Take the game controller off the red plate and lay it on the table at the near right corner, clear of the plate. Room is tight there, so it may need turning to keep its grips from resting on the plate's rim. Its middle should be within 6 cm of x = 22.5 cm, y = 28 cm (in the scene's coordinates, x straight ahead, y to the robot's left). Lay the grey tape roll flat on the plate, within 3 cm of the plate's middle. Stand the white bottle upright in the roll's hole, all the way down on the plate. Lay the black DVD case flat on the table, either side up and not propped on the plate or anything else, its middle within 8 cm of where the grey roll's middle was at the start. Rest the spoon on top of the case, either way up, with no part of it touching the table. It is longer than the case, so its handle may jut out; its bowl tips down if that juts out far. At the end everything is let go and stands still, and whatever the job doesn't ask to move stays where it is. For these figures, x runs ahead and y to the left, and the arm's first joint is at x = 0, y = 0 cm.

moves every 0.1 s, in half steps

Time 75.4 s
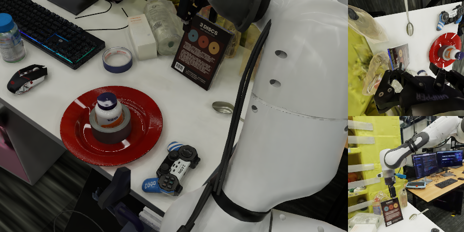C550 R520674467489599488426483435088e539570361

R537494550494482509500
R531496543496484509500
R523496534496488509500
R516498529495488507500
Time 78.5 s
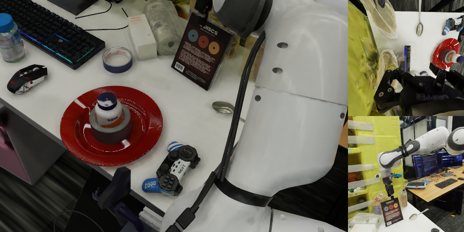C550 R528678476484597481434475429088e543585372

R502536498
R504528497
R505524497
R505524497
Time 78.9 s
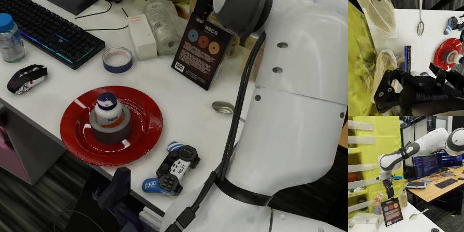C550 R527681476484597481435475429088e543586372

R505526497
R505524497
R505520497
R506514499
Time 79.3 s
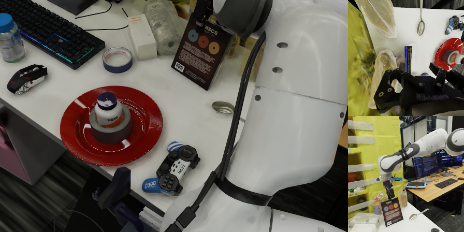C550 R527684475484597481435475429088e543586372

R508510498
R508508500
R508508500
R507508496
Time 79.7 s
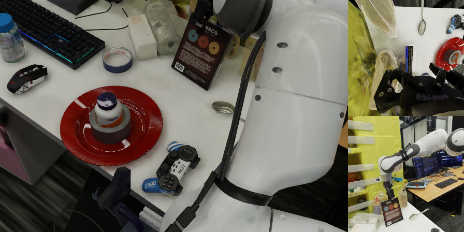C550 R527685476484597482434476429088e543586372

R505504495
R503498495
R503492495
R503490495
